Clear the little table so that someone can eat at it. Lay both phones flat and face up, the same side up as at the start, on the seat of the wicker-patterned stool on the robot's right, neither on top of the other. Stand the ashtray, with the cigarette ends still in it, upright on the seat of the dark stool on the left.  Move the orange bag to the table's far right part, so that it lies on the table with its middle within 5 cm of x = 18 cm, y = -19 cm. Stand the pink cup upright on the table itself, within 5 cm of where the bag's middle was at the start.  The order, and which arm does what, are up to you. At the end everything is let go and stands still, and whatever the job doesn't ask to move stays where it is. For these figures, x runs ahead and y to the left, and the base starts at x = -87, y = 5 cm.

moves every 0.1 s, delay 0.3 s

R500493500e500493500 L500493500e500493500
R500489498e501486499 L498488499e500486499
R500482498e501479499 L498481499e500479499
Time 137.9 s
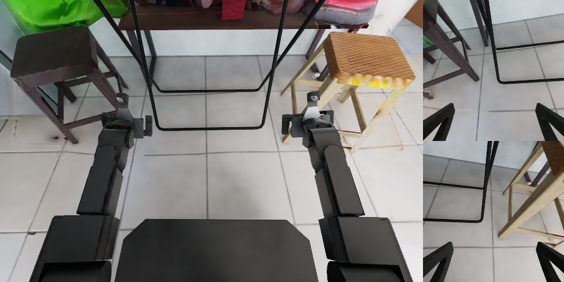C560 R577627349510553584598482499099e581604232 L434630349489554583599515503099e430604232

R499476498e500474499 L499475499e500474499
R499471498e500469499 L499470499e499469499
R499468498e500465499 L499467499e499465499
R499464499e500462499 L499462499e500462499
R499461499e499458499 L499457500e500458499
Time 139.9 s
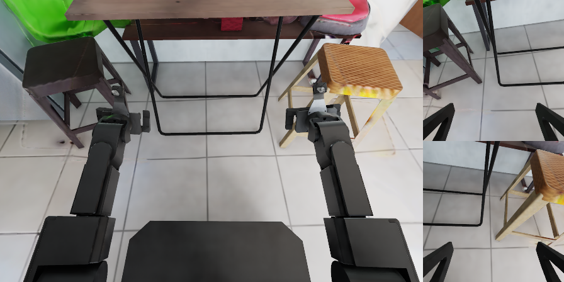C560 R574620346512553584598483497099e578604229 L431625348490556582599514502099e423604232

R500471501e492438497 L498462502e507438498
R500473500e492441497 L497466501e507441498
R500469501e492437497 L498462501e507437498
R500473500e492440497 L497465501e507440498
R500469501e492436497 L498460502e507436498
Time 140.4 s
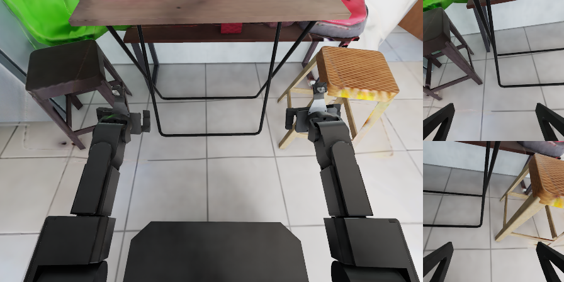C560 R576620347512553584598483496099e580605230 L434625349491556583599514502099e426605233

R500472500e492439497 L498464501e507439498
R500475501e492442497 L498466502e507442498
R499472501e492440497 L498464502e507440498
R500475500e492443497 L497468501e507443498
R499478500e492446497 L498471501e507446498
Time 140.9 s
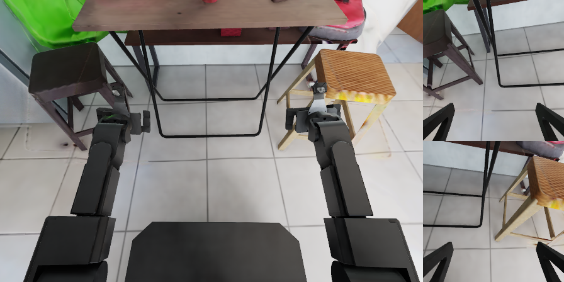C561 R576619349511553584598483498099e581604232 L433625350489556582599514503099e426604233

R499481500e492449497 L497474501e507449498
R500485499e492452497 L497478500e507452498
R500486499e492455497 L497481499e507455498
R501486498e493458497 L498485498e507458498
R499486498e493461497 L498489498e507460498
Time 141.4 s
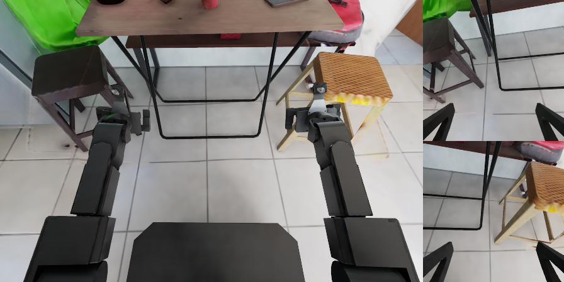C560 R576621350511552585598483498099e581605233 L433625350489553584599515503099e427605233

R498485499e493464498 L498492498e507463499
R497484500e493466499 L499490498e506466499
R498484500e494469499 L500487499e506469499
R500484499e496472499 L501485500e505472499
R500484499e497474499 L500485499e504474499
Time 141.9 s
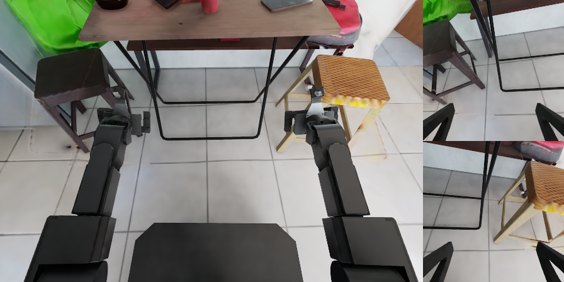C561 R577622347510553584598482499099e583603229 L434625346488553584599516504099e429603229

R500483499e498477499 L500484499e502477499
R501484499e499480499 L499483500e501480500
R501485500e500483499 L500484500e501482500
R502488500e500486499 L500487500e501486500
R501491499e500489499 L500490500e501488500
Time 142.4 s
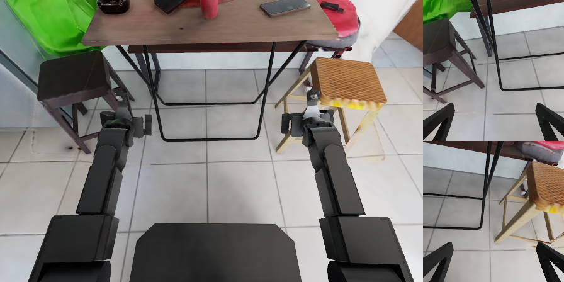C561 R575627347510553584598482499099e581605230 L433630346488554583599515504099e429605229

R501494500 L500493500
R501497500 L500496500
hold
hold
hold
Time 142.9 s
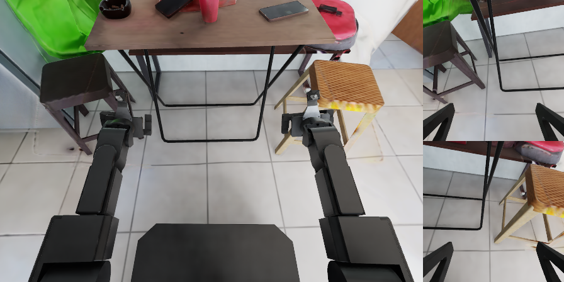C561 R575630348510553584598482500099e581608230 L433633347488554583599515504099e429608230

R502495498498496501500 L497489499499503499500
R504489495496493501500 L494479497497506498500
R512473493495488500500 L483452496498510500500
R518460492494483500500 L473424496500514502500
R522452493494481498500 L468405498503516503500
R520451493493479498500 L473404498502517503500
R518447497494478497500 L475404499502517504500
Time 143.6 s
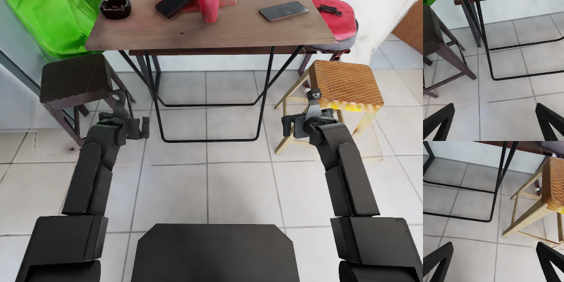C561 R573628344494562578598489517099e588605231 L432632343502566575599508491099e423605230

R520449496493479495500 L476406497501517505500
R516454495492478494500 L476411494500517506500
R513460494492478493500 L478413494500518506500
R510469493490478491500 L478416492499518507500e442426516
R508473492490478489500e538443528 L476422492497517507500e444417513
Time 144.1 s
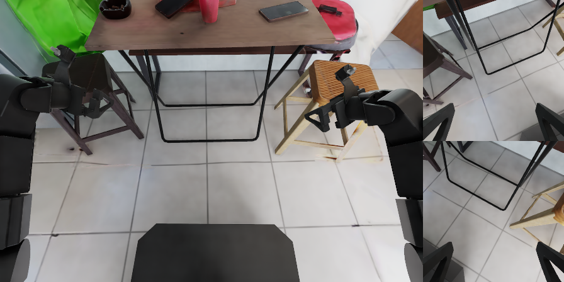C561 R579608337466575556583496556099e611590237 L421597338526574563592501461099e397589235

R505474493491479488500e535440529 L471433488493517511500
R508477489491478485500 L471438493493515507500
R501480490493478486500 L474444495493513505500e469401503
R498482492494478486500e515441529 L464447492492510509500e475391496
R500482489494478484500e516430528 L468460493494506508500
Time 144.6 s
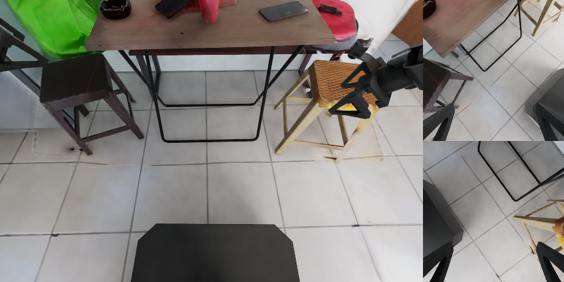C561 R581593332462589526552498585099e628566251 L413559332542579545571502430099e375556243

R506481490496480481500 L477474495494504505500
R498485488497479482500 L485491497496500503500
R492487486498477483500e496445525 L485499498498497502500
R492484485500477483500 L489503497498498500500
R494485485501477483500 L491503497498497500500e499485492
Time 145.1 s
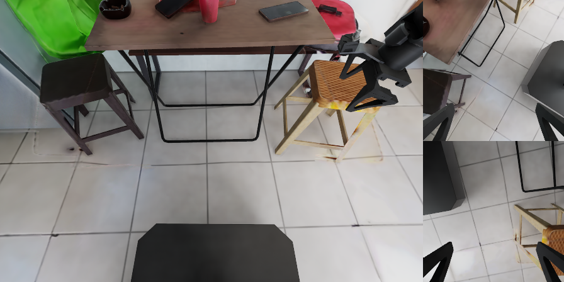C561 R578584328480598504514498599099e632540266 L407537330543585530555502416099e367520246

R490488485502478485500 L493502497e499483492
R488488488503479486500 L489499495
R488491490502483490500 L495500497
R491494492502488493500 L499502499
R497497494501494496500
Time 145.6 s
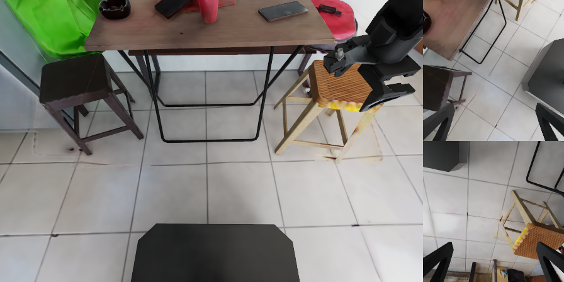C561 R575578322508600504477498597099e629519276 L404537329541586530557501418099e367515245

R498498495500497499500e498489501 Le500490498
R498498497e499491501 L499498500e500491498
R500497498 L498497500
R498499497
R498499497
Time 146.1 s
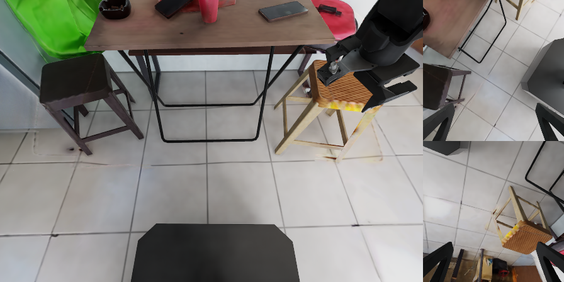C561 R573576321515599508464498593099e626513279 L404538329541586529557501418099e367514244

R499499497
R499498499
hold
hold
hold
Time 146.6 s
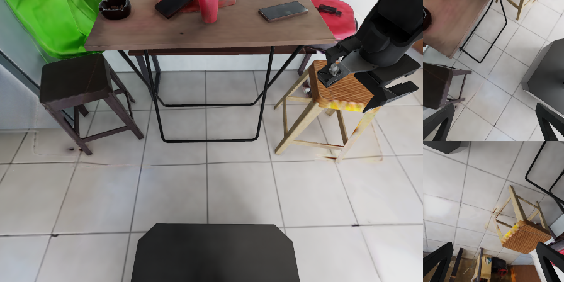C561 R573576320516598508463498593099e626512279 L403538329541586529557501418099e367513244

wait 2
B505501501
B510501501
B515501500
B519501500
B520502500
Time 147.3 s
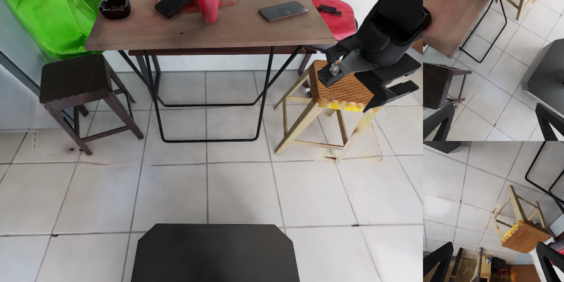C561 R572576320516598508463498593099e626512280 L403538329541586529557501418099e367513244

B520502500
B520502500
B520503500
B521503500
B521503500
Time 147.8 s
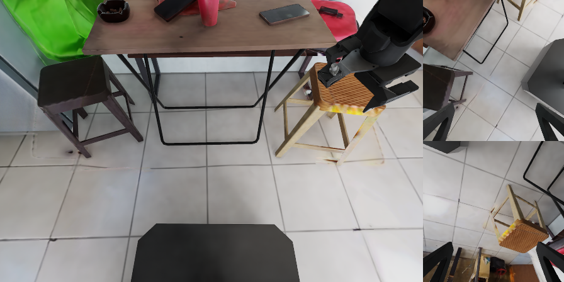C560 R573574321516598508464498593099e626510280 L404536331541586529557501418099e368511246

B521503500
B521502500
B520502500
B520502500
B520502500
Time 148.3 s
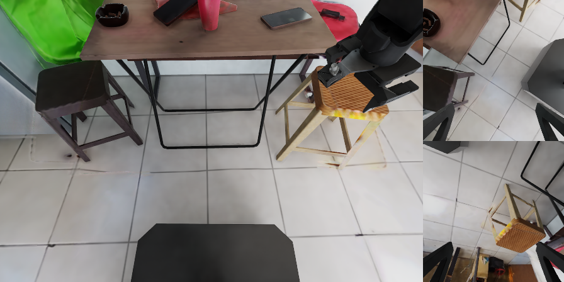C560 R575577318516598508463498593099e628513277 L406539328541586529557501418099e369514242

B520503500
B521503500
B521503500
B521503500
B521502500
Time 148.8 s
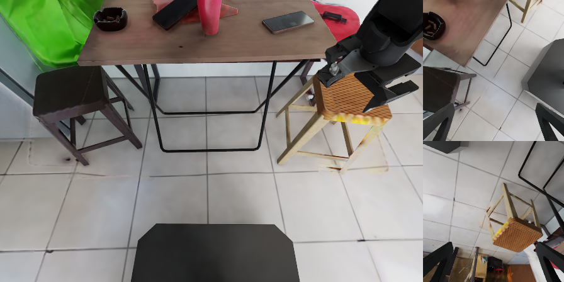C561 R573576325516598508464498593099e627511284 L404538335541586529557501418099e368512250

B520502500
B520502500
B520502500
B520503500
B521503500
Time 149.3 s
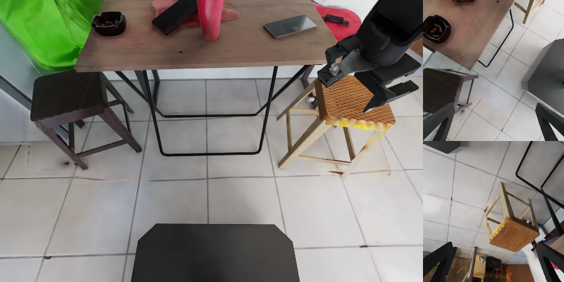C560 R574571323516598508465498594099e626507281 L405533336542586528556501417099e367508251

B521503500
B521503500
B521502500
B520502500
B520502500
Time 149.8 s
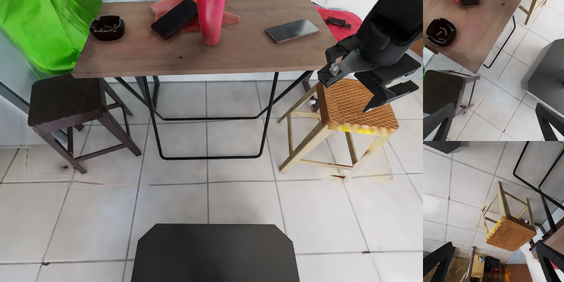C560 R573574322516598508464498593099e626510280 L404536333541586529556501417099e366511249

B520503500
B520503500
B521503500
B521503500
B521502500
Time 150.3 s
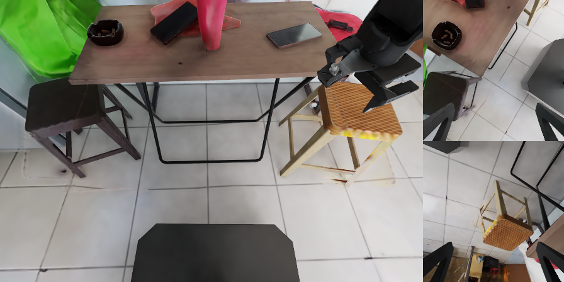C560 R573575321516598508465498593099e626511279 L404537333541586529556501417099e366512248

B521502500
B520502500
B520503500
B520503500
B520503500
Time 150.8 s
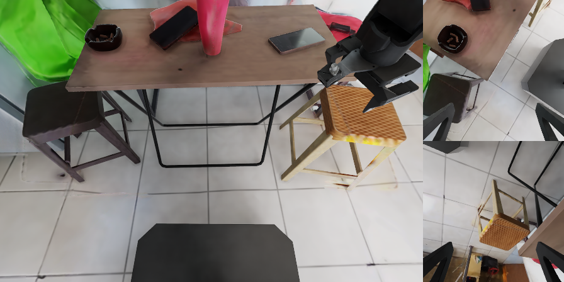C560 R572573323516598508464498593099e625509281 L403535333541586529557501418099e367510248

B521503500
B521502500
B521502500
B521502500
B520503500
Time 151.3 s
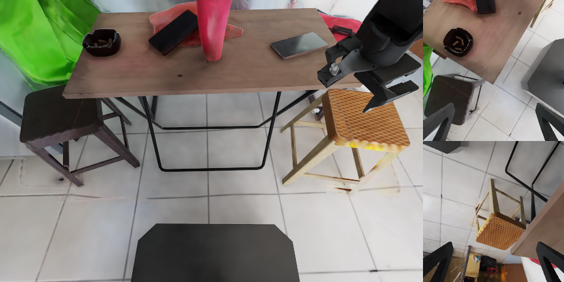C560 R573577322516598508465498594099e626513280 L404539334542586529556501417099e367514250

B520503500
B520503500
B520503500
B521502500
B521502500
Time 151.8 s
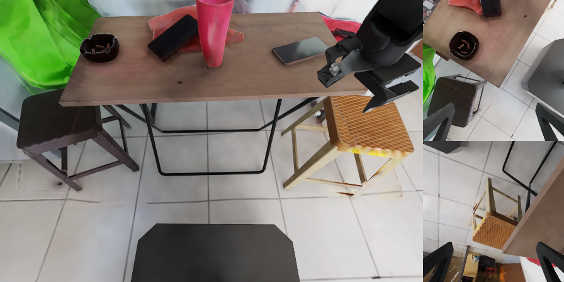C560 R572571323516598508464498593099e625507281 L403533333541586529557501418099e366508248

B521502500
B521502500
B521503500
B520503500
B520503500
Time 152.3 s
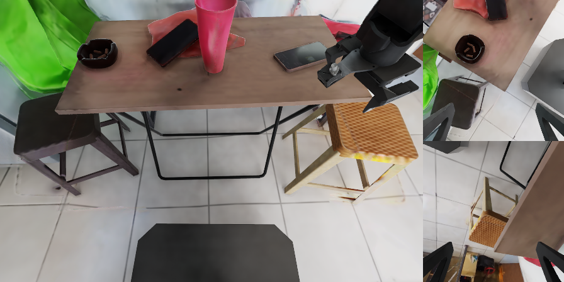C560 R573573323516598508463498593099e626509281 L404535332541586529557501418099e367510247

B520503500
B520502500
B521502500
B521502500
B521503500
